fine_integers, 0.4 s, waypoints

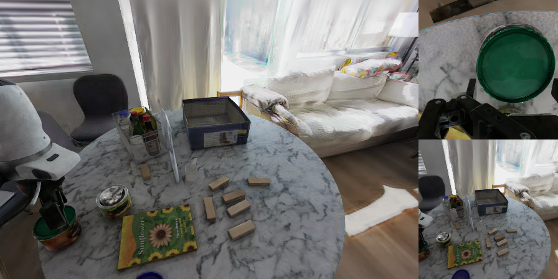R 306 -9 73, -7 2 -100, 32 95 -1, 88. Camera 296 -466 504, 67 47 -57, 57 -82 1
30624,-893,7303,-4921,-30347,-72,8777

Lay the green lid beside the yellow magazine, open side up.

30743,-907,6785,-4808,-30301,-87,8778
